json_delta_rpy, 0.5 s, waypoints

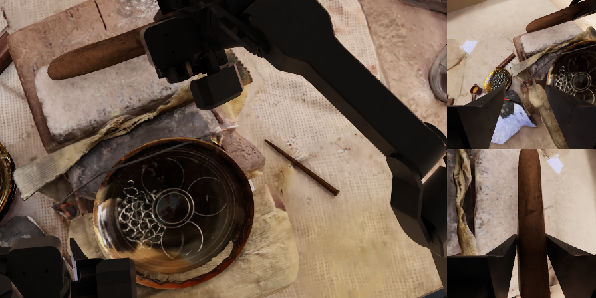R 489 9 373, 46 41 -78, 86 -1 51, 32. L 277 231 419, 76 -11 -65, -27 -95 -15, 56. Camera 93 97 1193, 27 -11 -96, -38 -92 0

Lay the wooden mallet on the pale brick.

{"right": {"position": {"x": 2.1, "y": 10.5, "z": -1.7}, "rotation": {"roll": -0.2, "pitch": -0.8, "yaw": 2.0}, "grip": 0.00}, "left": {"position": {"x": 0.1, "y": 0.2, "z": 0.0}, "rotation": {"roll": 0.1, "pitch": 0.0, "yaw": 0.0}}}
